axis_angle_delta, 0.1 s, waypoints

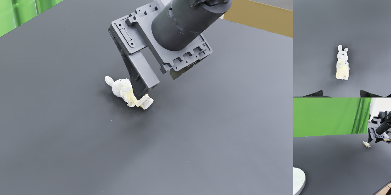R 502 -217 74, 61 -11 -78, -18 -98 0, 74. Camera 188 237 475, 47 -64 -61, -80 -59 0

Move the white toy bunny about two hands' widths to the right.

position: -0.7 0.4 3.4; rotation: -0.33 -0.54 0.78 1.7
